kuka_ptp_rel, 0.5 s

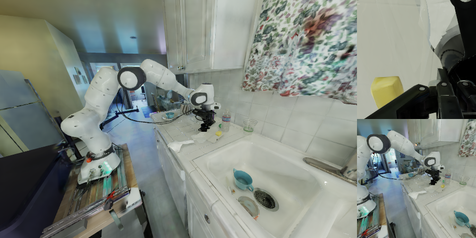R joints -21 40 6 -84 -1 131 -13, 722 -205 263, 13 0 -99, 6 100 1, 5. Camera 154 -693 656, 47 79 -39, 84 -54 -6

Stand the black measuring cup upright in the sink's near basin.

PTP_REL {A1 0.01, A2 -0.16, A3 -0.01, A4 -0.33, A5 -0.03, A6 0.42, A7 -0.37}
GRIP(0.1)
